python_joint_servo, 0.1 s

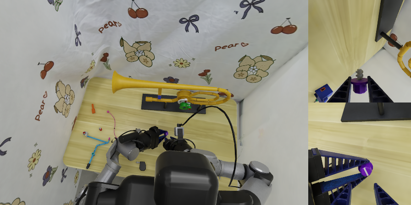R joints -38 -43 63 -135 -8 76 -8, 335 -13 152, 62 37 -69, 22 -93 -30, 32. L joints -5 21 -20 -115 44 53 -4, 367 4 119, 49 -64 -59, 75 -4 66, 24. Camera 20 56 1292, 41 2 -91, 7 -100 1
right.servo_j([-0.671, -0.749, 1.096, -2.360, -0.146, 1.318, -0.146])
right.gripper.move(0.032)
left.servo_j([-0.081, 0.363, -0.352, -2.010, 0.769, 0.932, -0.064])
left.gripper.move(0.024)

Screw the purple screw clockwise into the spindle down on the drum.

right.servo_j([-0.680, -0.758, 1.087, -2.312, -0.175, 1.263, -0.160])
right.gripper.move(0.031)
left.gripper.move(0.000)
